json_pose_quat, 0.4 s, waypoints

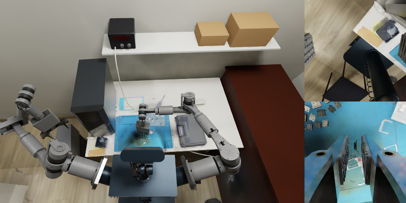R 300 24 13, 0 0 -100, -18 -98 0, 14. L 199 502 325, -4 -3 -100, 68 -73 0, 81. Camera -134 -25 1243, 51 -1 -86, 0 -100 2
{"right": {"position": [0.300, 0.024, 0.013], "rotation": [0.001, -0.996, 0.090, 0.000], "gripper": 0.014}, "left": {"position": [0.199, 0.502, 0.325], "rotation": [0.008, 0.930, 0.367, -0.023], "gripper": 0.081}}

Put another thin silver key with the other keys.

{"right": {"position": [0.302, 0.024, 0.001], "rotation": [0.000, -0.996, 0.090, -0.003], "gripper": 0.015}}
